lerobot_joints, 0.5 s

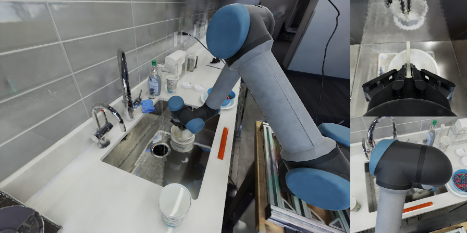R joints -205 -40 113 -176 -115 63, 542 -216 63, 0 -46 -89, -100 0 0, 11. Camera 317 475 698, 30 -74 -60, -91 -40 4
{"j1.pos": -204.9, "j2.pos": -39.8, "j3.pos": 113.3, "j4.pos": -175.7, "j5.pos": -114.5, "j6.pos": 62.7, "grip.pos": 13}

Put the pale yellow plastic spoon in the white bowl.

{"j1.pos": -204.5, "j2.pos": -42.3, "j3.pos": 113.9, "j4.pos": -173.4, "j5.pos": -114.5, "j6.pos": 63.0, "grip.pos": 33}
